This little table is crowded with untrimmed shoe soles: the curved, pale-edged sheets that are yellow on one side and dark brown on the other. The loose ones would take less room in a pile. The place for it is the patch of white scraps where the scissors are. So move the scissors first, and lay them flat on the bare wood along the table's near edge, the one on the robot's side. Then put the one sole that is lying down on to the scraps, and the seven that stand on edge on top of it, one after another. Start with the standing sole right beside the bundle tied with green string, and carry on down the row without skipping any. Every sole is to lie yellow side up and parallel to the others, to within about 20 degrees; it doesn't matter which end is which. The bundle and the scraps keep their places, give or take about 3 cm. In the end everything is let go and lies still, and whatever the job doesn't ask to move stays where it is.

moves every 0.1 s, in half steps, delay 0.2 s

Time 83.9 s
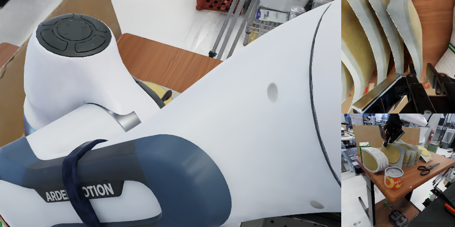C553 R451645321470595500461488409024e561526277

R504498500
R505498498
R505498498
R505498498
R505498498
R505498498
R505498498
R505498498
R505498498
R505498498
R503498499
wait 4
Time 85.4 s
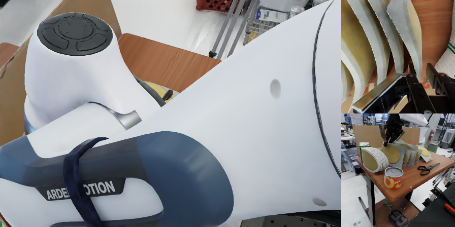C553 R451644321470595500461488409024e561525277

hold
R501500498500500500476
R501500498500500500476
R501498498495500502480
R500494500489500503490
R504454500486500506495
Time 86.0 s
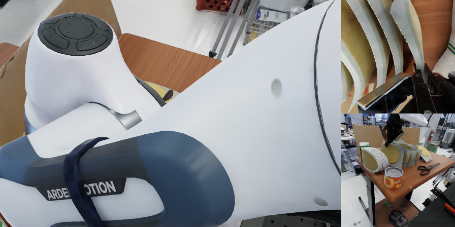C553 R451644320470595500461487409008e562525277

R507414499483498507495
R510368494480496507495
R519340490476494507495
R537342511471494507495
R554356531468494508495
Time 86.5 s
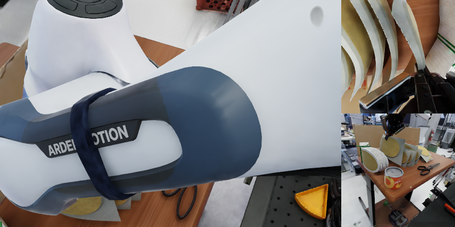C553 R450633321465594494460479411005e566520281

R563408556470494505495
R566452572473492504495
R561486580478492504495
R544500562482492504495
R536504560484492505495
